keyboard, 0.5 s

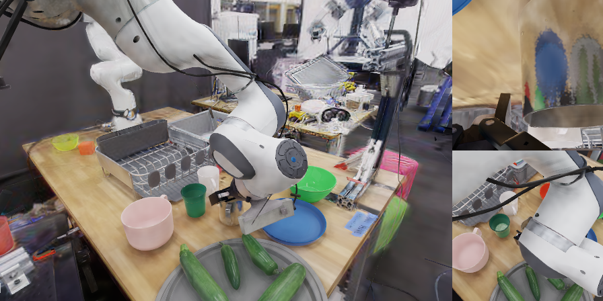R -9 437 601, -32 69 65, -90 -1 -44, 89. Camera 506, -2 43 90, 100 4 0

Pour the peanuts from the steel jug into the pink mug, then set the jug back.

-
